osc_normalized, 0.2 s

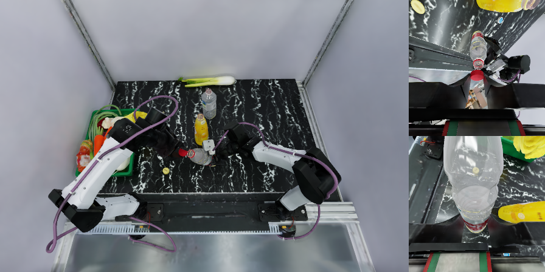R 213 12 104, -7 87 -50, 96 19 19, 54. L 166 104 269, 28 -41 -87, 57 -66 49, 30. Camera -176 9 958, 51 2 -86, 0 -100 -2

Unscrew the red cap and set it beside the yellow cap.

[-0.006, 0.020, -0.018, 0.069, 0.041, -0.011, 0.06, 0.084, 0.105, -0.099, 0.095, 0.012, -0.020, 0.65]
